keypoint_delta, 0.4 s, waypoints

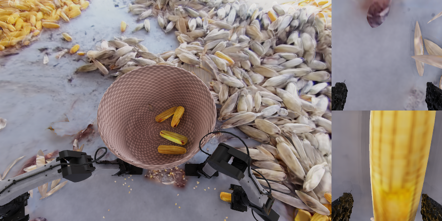R 336 921 -13, -14 99 6, -21 3 -98, 68. L -611 712 -56, -25 96 -14, -48 1 88, 78. Camera 954, -2 86 51, 100 2 0

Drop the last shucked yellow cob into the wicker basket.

R504510495509503495507498486 L500500500502500497498500504
